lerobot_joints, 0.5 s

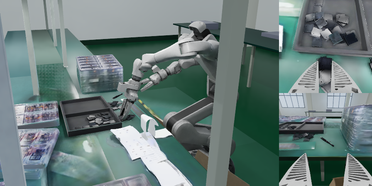R joints -129 3 9 -163 5 -18 5, 329 -270 55, 91 -2 -40, -2 -100 2, 119. L joints -60 38 124 -106 -160 11 58, 582 123 26, 37 4 -93, 9 -100 -1, 39. Camera 1070 1745 794, -33 -88 -34, -94 35 0
{"right_j1.pos": -128.6, "right_j2.pos": 3.1, "right_j3.pos": 8.7, "right_j4.pos": -162.5, "right_j5.pos": 5.3, "right_j6.pos": -17.5, "right_j7.pos": 4.6, "right_grip.pos": 99, "left_j1.pos": -60.2, "left_j2.pos": 38.3, "left_j3.pos": 124.4, "left_j4.pos": -105.8, "left_j5.pos": -159.7, "left_j6.pos": 11.3, "left_j7.pos": 57.9, "left_grip.pos": 33}

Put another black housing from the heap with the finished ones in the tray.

{"right_j1.pos": -128.6, "right_j2.pos": 3.1, "right_j3.pos": 8.7, "right_j4.pos": -162.5, "right_j5.pos": 5.3, "right_j6.pos": -17.5, "right_j7.pos": 4.6, "right_grip.pos": 100, "left_j1.pos": -63.4, "left_j2.pos": 39.8, "left_j3.pos": 123.8, "left_j4.pos": -105.4, "left_j5.pos": -159.9, "left_j6.pos": 17.2, "left_j7.pos": 57.3, "left_grip.pos": 0}
